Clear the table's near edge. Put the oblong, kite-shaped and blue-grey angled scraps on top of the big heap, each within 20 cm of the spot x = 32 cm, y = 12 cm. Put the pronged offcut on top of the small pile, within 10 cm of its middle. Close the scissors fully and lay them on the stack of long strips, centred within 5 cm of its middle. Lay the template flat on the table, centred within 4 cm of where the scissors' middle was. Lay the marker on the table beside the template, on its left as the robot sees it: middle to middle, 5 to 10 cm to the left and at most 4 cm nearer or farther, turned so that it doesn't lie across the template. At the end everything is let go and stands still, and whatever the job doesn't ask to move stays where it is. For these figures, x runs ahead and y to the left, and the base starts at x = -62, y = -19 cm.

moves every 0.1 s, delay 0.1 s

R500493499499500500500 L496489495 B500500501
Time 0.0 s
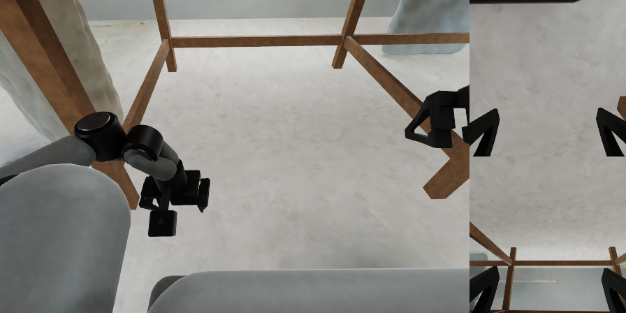C546 R576555320498580560400499499089e618554235 L470614322503600499400503500089e409554261

R501485498498500500500 L493476492
R501475498497500500500 L487461486e488409495
R500471498498500501500 L483455481e500371492
R499487498495499500500 L484470486500500504500e505402496
R500487497495500500500e500473497 L480460490503499505500e510413486
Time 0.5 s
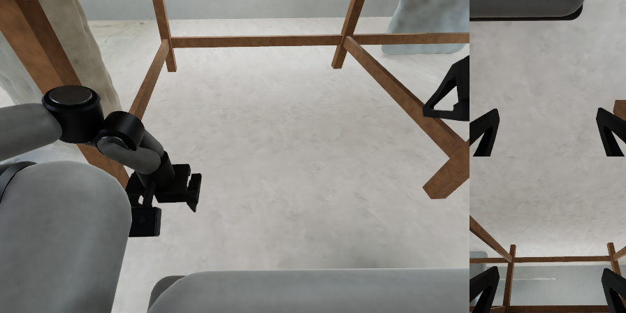C546 R576545319496581559400497498089e619549238 L466602315505600496400505499089e407528259

R502481496494501497500e499466496 L490467496503500502500
R502471497497501500500e499463496 L487456494504501503500
R502477497496500499500e499463496 L493469496503501501500
R502484497494501497500e499463496 L496478501503501501500
R502477497496501498500e499462496 L494468497
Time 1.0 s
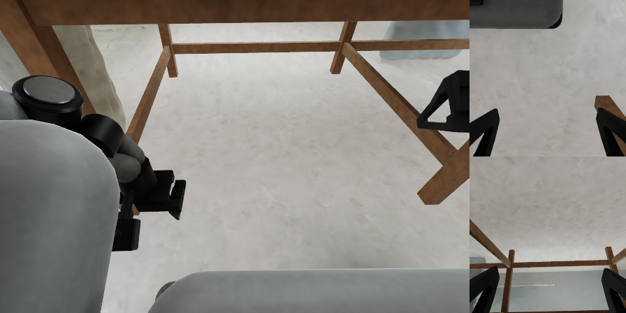C545 R577552317495584554400496498089e620552236 L461602309501600498400501498089e412512252

R502477497495501497500e499462496 L497473493
R503471498497501500500e499462497 L488458494502500502500
R503477498496501499500e499462497 L493469496
R503483497494501497500e499463496 L495480500
R502478497496500498500e500462497 L494470496
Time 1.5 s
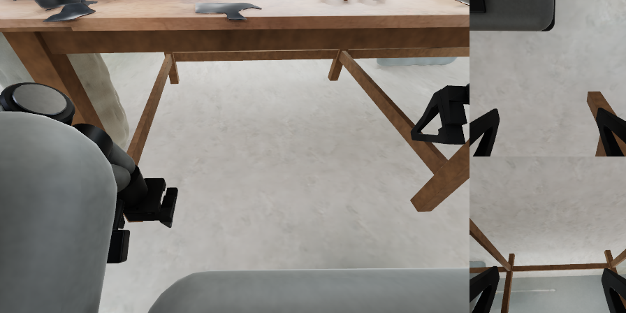C545 R579555313495586550400495498089e621552232 L459602303501600499400501498089e414507247

R503477497495500496500e500462497 L498473494
R503471498497500499500e500461498 L489459495
R503477498496501498500e500462498 L493469497
R503483498494501497500e500463497 L495480500
R502478498496501498500e500462498 L494469497
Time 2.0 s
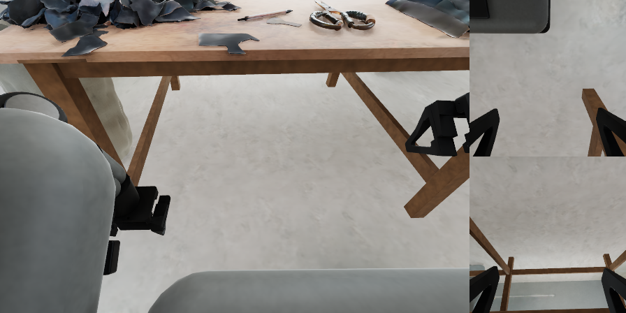C545 R578559315495589546400496498089e620551234 L455603302501600499400501498089e414503247

R503477497495501497500e500462498 L498474495
R503470498497501499500e500461498 L489459495501500502500
R504476497494501497500e500461499 L495470497
R503471499497500499500e500461499 L491459496
R503477499496500498500e500461499 L495469498
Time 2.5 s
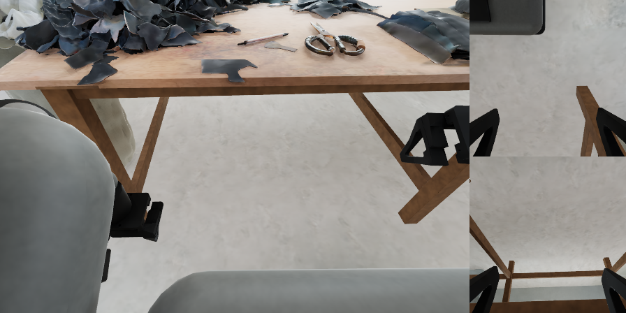C545 R579568313495590542400495498089e621558232 L453609299501600498400501498089e416507245

R503483498494501496500e500462499 L497482499e495478501
R503477498496501498500e500461499 L495470498e497472494
R503477497494500497500e500461499 L496471501
R502471499497501499500e500460500 L490453506504501502500
R503476499496501498500e500460500 L492469502
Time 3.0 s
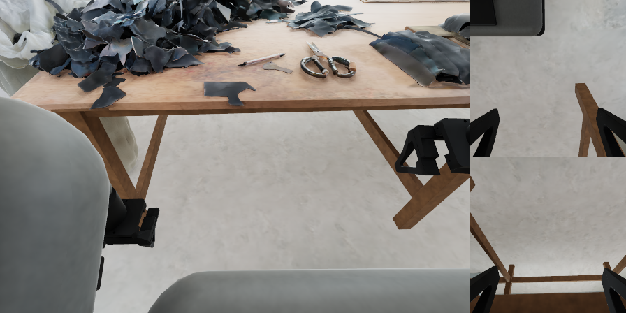C546 R578574318495593538400496498089e620559237 L450611302501600498400501499089e416508248

R504482498495501496500e500461500 L497482500
R503477499495500498500e501460501 L496470499
R503477498494500497500e501460501 L497473498
R502470500497501499500e501459501 L491458500
R503475498494501497500e501460501 L495469500
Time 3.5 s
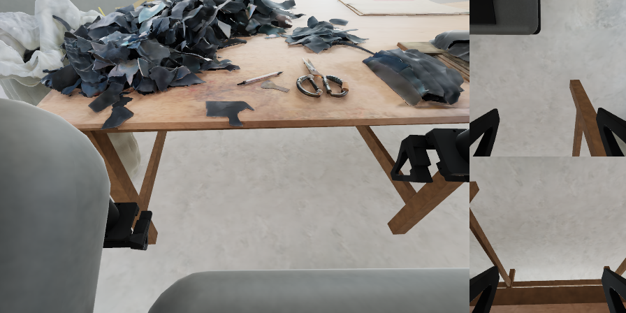C545 R577575314495594533400496498089e619555235 L446607297500600498400500498089e415502243

R502470500497500499500e501459501 L491459499e501466490
R503476499495500498500e501460502 L494470501
R503483498494500496500e501460502 L497478508503502501500
R503476499495500497500e501459503 L497468505
R503476498495500497500e501459503 L497472499
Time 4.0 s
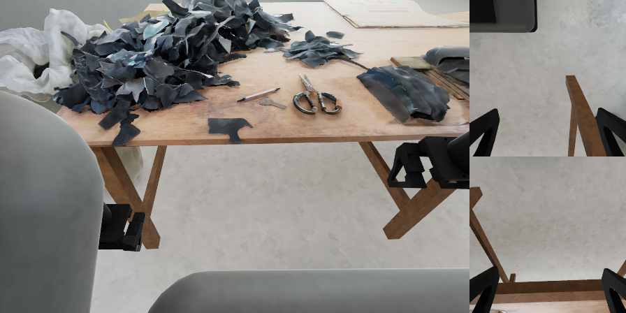C546 R577577307496596528400496500089e617553228 L442606291500600499400500499089e413500237

R502470500497500499500e501458503 L491459500
R503475498494500497500e501459504 L494470501
R502470501497500498500e501458504 L492459499
R503476500495500497500e501458504 L493469501
R504482499495500496500e501461504 L496481501
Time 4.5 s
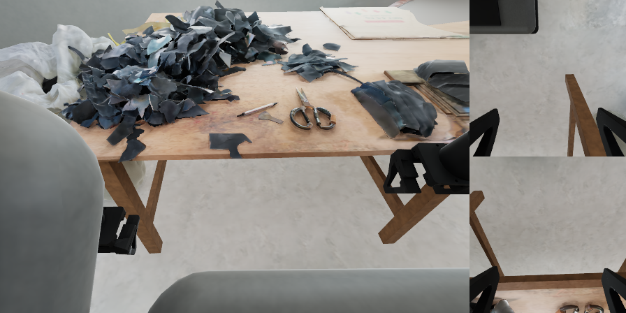C546 R576585312495597524400495498089e618557235 L439609294501600498400501499089e414504240

R504476500496501498500e501461504 L494469501
R503476499495501497500e501461504 L498473499
R501471501496500499500e501460505 L492459500e502467490
R503476499495500497500e502460505 L494469502
R503469501497500499500e501460505 L492455506503501500500
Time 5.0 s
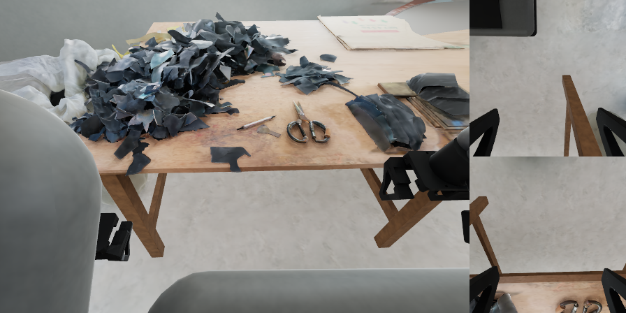C546 R580589312496598518400496499089e621556236 L439610292501600497400501498089e417503239

R504475499494500497500e501460505 L495468507503501500500
R503470502496500499500e501459506 L491459501
R503475499494500497500e501460506 L493469502
R503469501497501499500e501460505 L492458499
R503476499496500497500e501460505 L493469502
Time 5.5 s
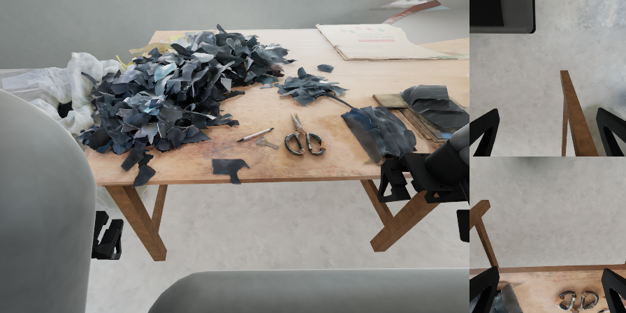C546 R579592311495599513400496498089e620555237 L435608290501600498400501498089e417502235

R504482499495500496500e501463506 L496481501
R503476500496500498500e501463506 L493469502
R503475500496501497500 L498473499
R503470503498501499500 L492459499e501468491
R503476500495500498500 L493469502
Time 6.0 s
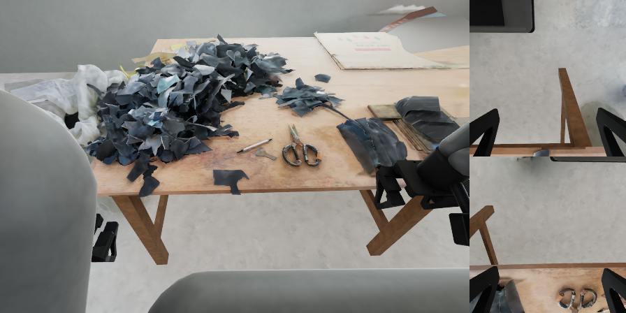C546 R578597308497600508400497499089e619557236 L431611289501600498400501498089e415503234

R503473501496500499500 L493459506
R503479500496500497500 L497472507
R503474502498500498500 L494464502
R503480501497500498500 L494473502
R503485501 L497484501
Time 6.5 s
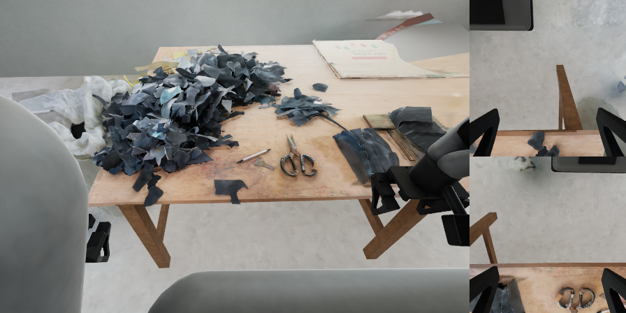C546 R580599311498600501400498497089e621554243 L429607290501600499400501497089e418502234

R502493501 L498493502
R503497502 L499497503
R503498502 L500498503
R503498502 L500499503
R502498502 L500499502
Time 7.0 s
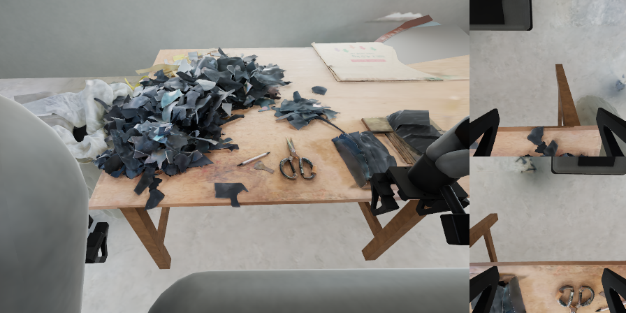C546 R574600311498600499400498499089e615553243 L423608293501600499400501499089e411501236

R502499501 L500499501
L500499501
hold
Re500499500
R500501501e500499501
R499503503e501497504
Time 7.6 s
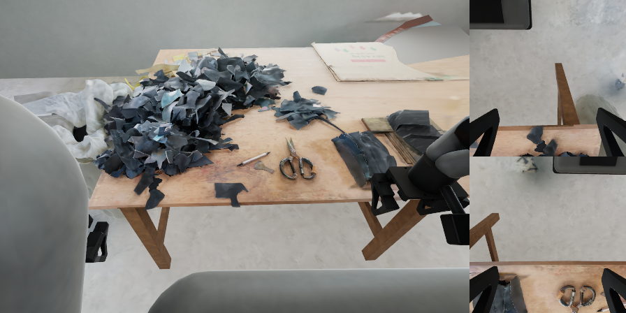C546 R575601311499600500400499499089e615553243 L422608293500600500400500499089e411501236

R497505504499501500500e502496507
R496504506498500500500e502494510
R495504507e503492513
R495506507498499499500e503490514
R495506508e503489515
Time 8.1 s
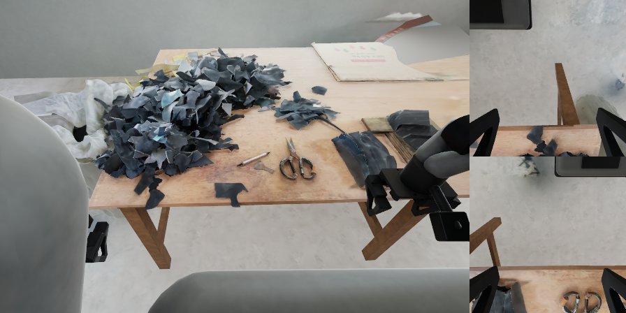C546 R575605313500600496400500501089e615551247 L422608293500600500400500499089e411501236

R494505509499499499500e503487516
R493504508499499499500e503484516
R494503508499499499500e503482516
R494502507500499499500e502481515
R495500507e501479514
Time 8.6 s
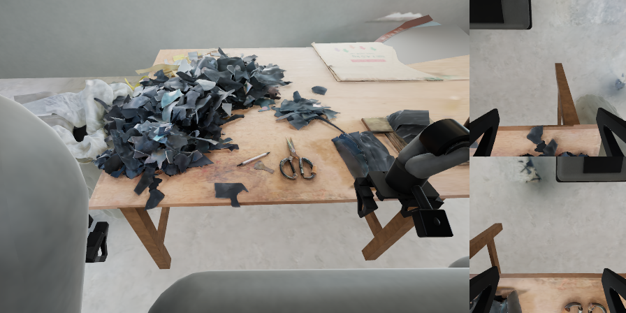C546 R573611316502600491400503502089e617545254 L422608293500600500400500499089e411501236

R495499506501499499500e501477512
R495495507e500475511
R496495505502499498500e499473510
R494497498e499474507 L500498499
R494497496e498474505 L498499499
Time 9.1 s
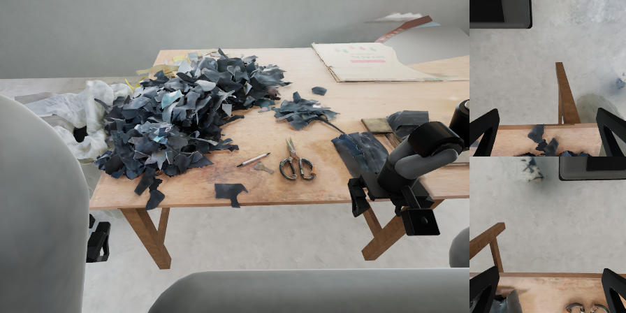C547 R579617316505599490400505502089e624539258 L430612291500600500400500499089e418505234

R494494498503498501500e498474502 L498500499
R495492499504499500500e497473499
R492488499505498501500e496476497
R492487500505499502500e496477495
R491489497504498502500e495479494
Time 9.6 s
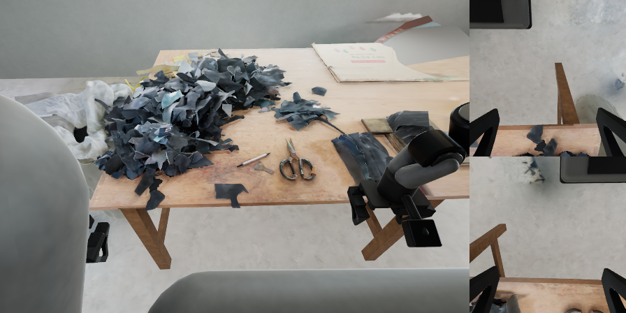C547 R578617312506599491400506501089e623529259 L430612291500600500400500499089e418505234

R490488499505498503500e495481494
R491491494503499503500e495482492
R492491494503499502500e495484492
R491489498504499502500e495485492
R491491496503499502500e496488493
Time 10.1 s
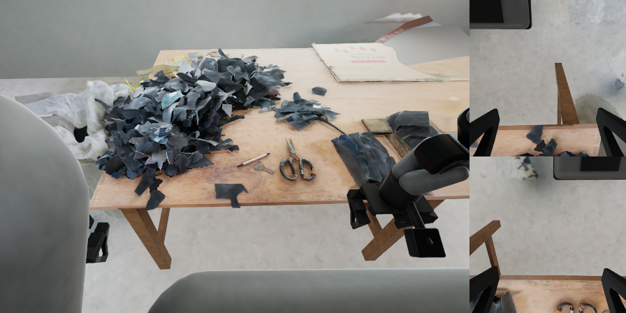C547 R575615308502600496400502501089e621521256 L430612291500600500400500499089e418505234

R493492497503499502500e496490493
R493493499502499502500e497492495
R494494502502499502500e498495497
R495496500e498497498
R496498496
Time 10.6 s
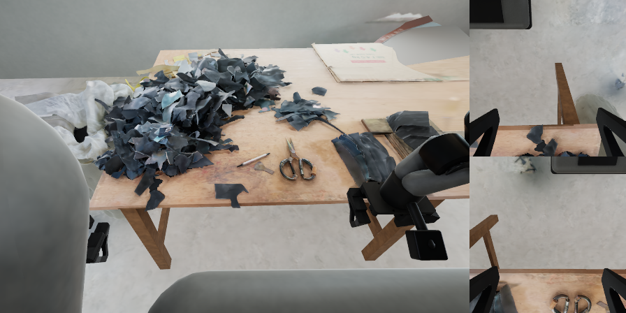C547 R573613307501600499400501500089e620517254 L430612291500600500400500499089e418505234

R497496502
R497497502
R497497501
R498498500
R498498500
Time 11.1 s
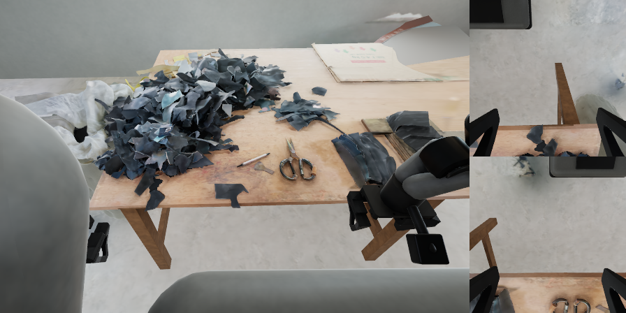C547 R573613307500600499400500500089e620517254 L430612291500600500400500499089e418505234

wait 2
B505500500
B510500500
B515500500
B518500500
B519500500
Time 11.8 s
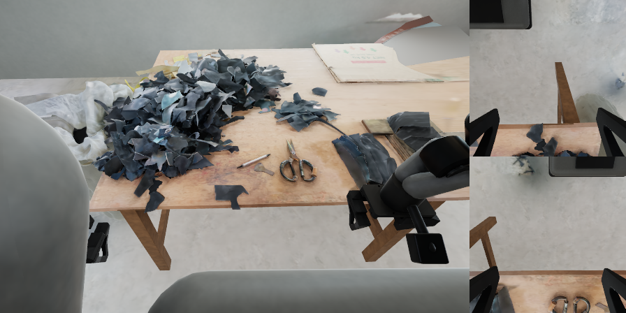C547 R573613307500600499400500500089e620517254 L430612291500600500400500499089e418505234

B519500500
B519500500
B519500500
B519500500
B519500500
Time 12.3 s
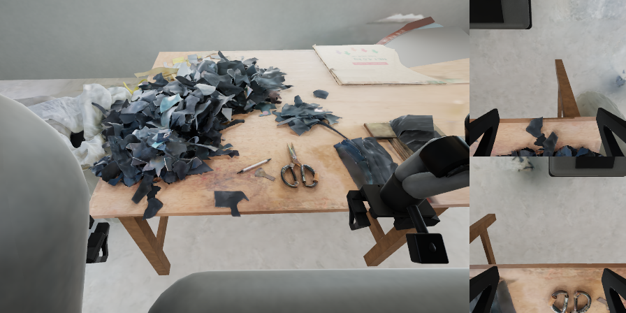C546 R571611307500600499400500500089e619516254 L428611291500600500400500499089e417503235

B519500500
B519500500
B519500500
B519500500
B519500500
